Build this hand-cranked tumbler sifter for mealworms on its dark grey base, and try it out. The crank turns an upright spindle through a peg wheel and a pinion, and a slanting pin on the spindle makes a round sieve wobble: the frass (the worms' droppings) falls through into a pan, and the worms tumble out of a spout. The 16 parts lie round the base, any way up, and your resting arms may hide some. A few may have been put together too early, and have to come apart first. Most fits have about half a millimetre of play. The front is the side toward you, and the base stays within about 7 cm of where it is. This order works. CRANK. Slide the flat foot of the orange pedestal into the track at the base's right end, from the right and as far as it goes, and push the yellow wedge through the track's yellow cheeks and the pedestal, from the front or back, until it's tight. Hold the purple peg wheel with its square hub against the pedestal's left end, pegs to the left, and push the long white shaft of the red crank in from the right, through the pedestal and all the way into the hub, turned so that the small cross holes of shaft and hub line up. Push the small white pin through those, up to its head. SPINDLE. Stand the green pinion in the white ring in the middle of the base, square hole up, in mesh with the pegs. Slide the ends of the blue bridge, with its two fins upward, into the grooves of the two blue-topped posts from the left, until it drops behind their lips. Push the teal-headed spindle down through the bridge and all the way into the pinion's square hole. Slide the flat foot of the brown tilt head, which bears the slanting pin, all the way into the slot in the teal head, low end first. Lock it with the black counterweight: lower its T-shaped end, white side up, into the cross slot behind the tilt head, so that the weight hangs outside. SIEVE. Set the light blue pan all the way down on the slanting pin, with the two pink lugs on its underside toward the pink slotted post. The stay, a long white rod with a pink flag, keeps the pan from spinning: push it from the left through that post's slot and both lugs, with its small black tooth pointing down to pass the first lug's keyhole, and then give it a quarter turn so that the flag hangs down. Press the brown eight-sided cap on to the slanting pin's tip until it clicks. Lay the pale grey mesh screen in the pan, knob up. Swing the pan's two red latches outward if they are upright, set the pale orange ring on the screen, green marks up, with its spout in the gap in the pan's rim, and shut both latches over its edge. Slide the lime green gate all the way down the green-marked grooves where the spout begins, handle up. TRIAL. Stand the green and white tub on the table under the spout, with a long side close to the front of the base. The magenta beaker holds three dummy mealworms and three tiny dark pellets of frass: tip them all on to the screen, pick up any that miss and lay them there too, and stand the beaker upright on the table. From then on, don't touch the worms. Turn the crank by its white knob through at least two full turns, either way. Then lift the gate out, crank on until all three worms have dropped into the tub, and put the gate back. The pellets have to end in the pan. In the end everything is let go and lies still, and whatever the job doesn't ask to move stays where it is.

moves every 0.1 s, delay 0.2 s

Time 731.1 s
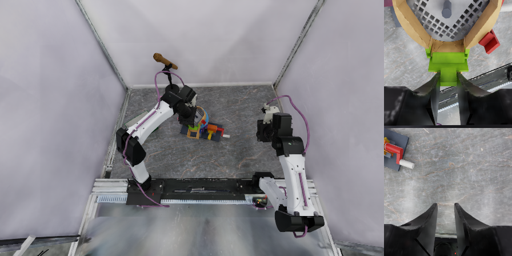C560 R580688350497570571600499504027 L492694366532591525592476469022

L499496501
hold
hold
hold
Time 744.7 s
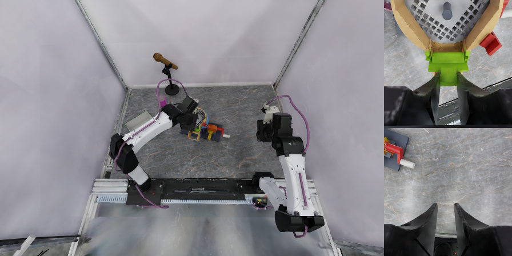C560 R580688350497570571600499504027 L493698363531587540592483466022

L500503502
L500505504
L501507506499500501490
L502509508
L502512509499500502490
L502513511
L503516511
L503519511
L503522511500500502490
L503525511
L503528511500499503490
L503530511501499503490
L500500500500500500490
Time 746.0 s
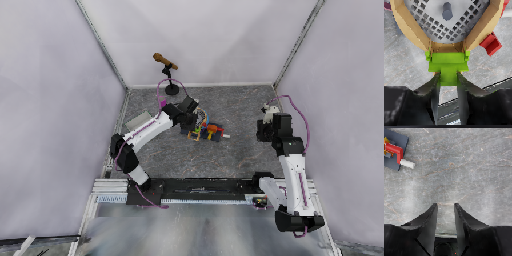C560 R580688350497570571600499504027 L493698363531587539592483466022

hold
L499500500
hold
hold
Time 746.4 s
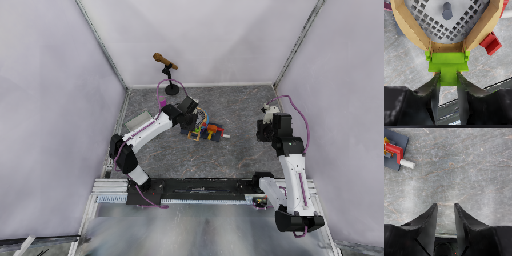C560 R580688350497570571600499504027 L493698363531586540592482466022

L499503503
L500505505
L500507507
L501509509499499502490
L502511510
L502513512
L502516512
L501519512
L501521513
L501525513
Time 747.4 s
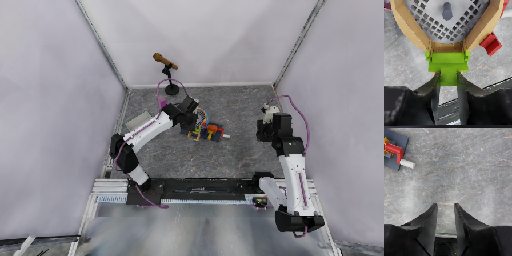C560 R580688350497570571600499504027 L493698363531587539592483466022

L501527513
L501530513500500502490
L500532513501501501490
L500535514501502500490
L500500500500500500490
L500500500500500500490
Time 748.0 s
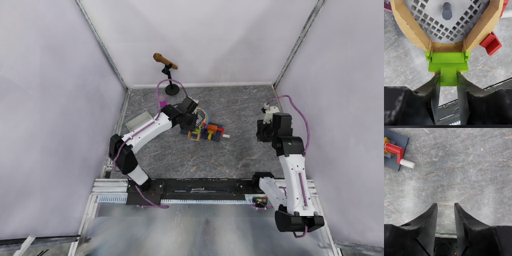C560 R580688350497570571600499504027 L493699363532586541592482465022

L500500500
L498502501
L498502501
L498504504
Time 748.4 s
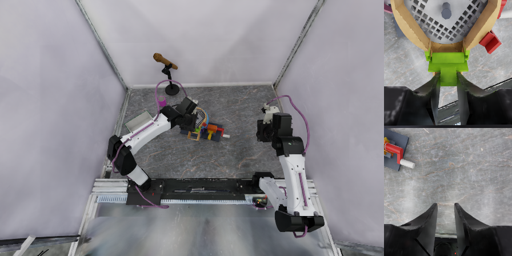C560 R580688350497570571600499504027 L493698363533585542592482465022

L499506506498499502490
L499508508497499502490
L500510509497499503490
L501512510497499503490
L501514512497498503490
L501514512497498502490
L501517513497498503490
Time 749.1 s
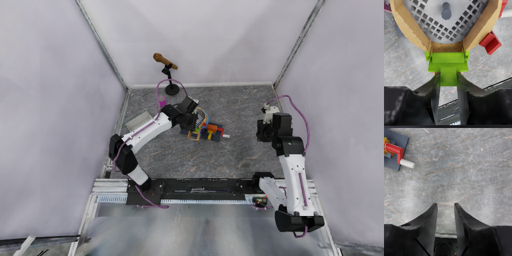C560 R580688350497570571600499504027 L493698363532586540592483465022

L501519514497498503490
L501522514496497503490
L501525515496497503490
L500500500500500500490
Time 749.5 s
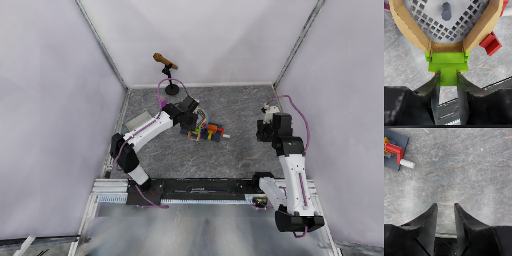C560 R580688350497570571600499504027 L493698363530587538592483465022

hold
L500500500
L499501501
L498501502
L497495498
L497490495
L496486493
L495483491
L493481493501498499490
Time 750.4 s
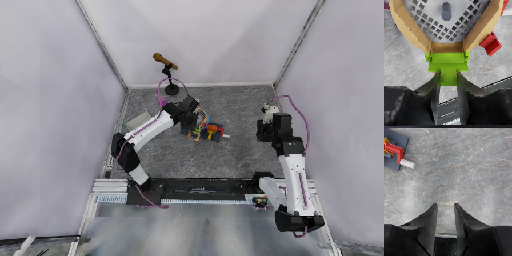C560 R580688350497570571600499504027 L493698363530588538592484465022

L491479495502496499490
L492479499502496499490
L492478502503496498490
L493479504504496498490
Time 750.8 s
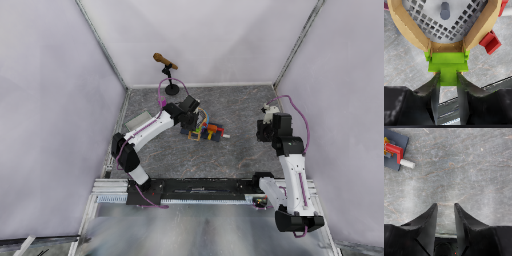C560 R580688350497570571600499504027 L494698363530587538593484466022

L493481505504496498490
L494484502503498499490
L494486500502500500490
L494487500
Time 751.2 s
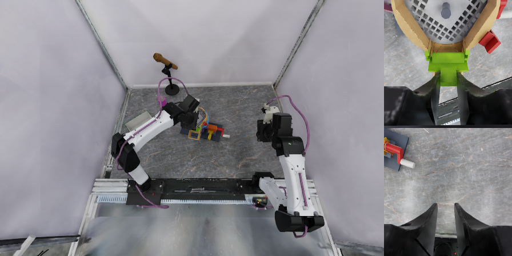C560 R580688350497570571600499504027 L494697363530587539593483467022

L494486500
L494486500
L494486500
L494486500
L494486500
L494487500
L494490499
L494493498
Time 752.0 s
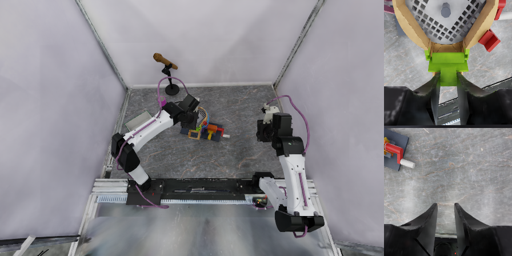C560 R580688350497570571600499504027 L494696364530587540593483467022

L495494499
L496496499
L498499500
hold
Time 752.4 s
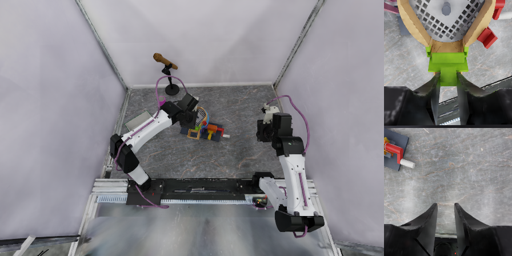C560 R580688350497570571600499504027 L493694363530586541593484467022

L501503499
L501504498
L501503498
L501503498
